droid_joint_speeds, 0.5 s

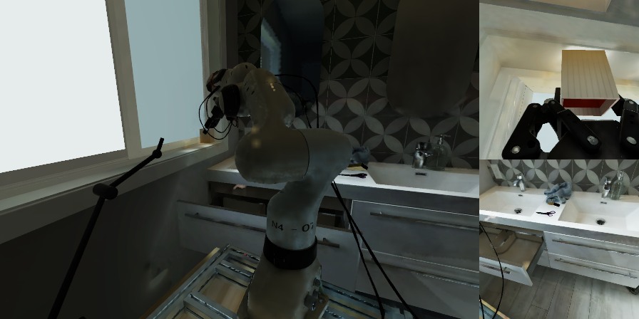R joints 48 51 -6 -43 36 108 -71, 507 677 204, -17 51 -84, -95 -32 0, 66. Camera -429 -132 324, 83 52 -23, 53 -85 -1

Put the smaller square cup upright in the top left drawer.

[0.05, -0.62, 0.00, -1.00, 0.04, 0.31, -0.24, 0.21]
